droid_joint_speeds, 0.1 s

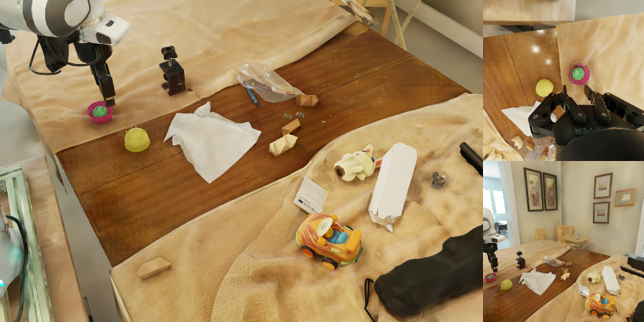R joints 18 -1 24 -153 -3 153 45, 312 290 84, 2 1 -100, 0 100 1, 48. Camera 223 -638 777, 30 63 -72, 90 -43 0

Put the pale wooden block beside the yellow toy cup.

[-0.13, 0.06, -0.13, 0.08, -0.03, -0.02, -0.27, 0.45]
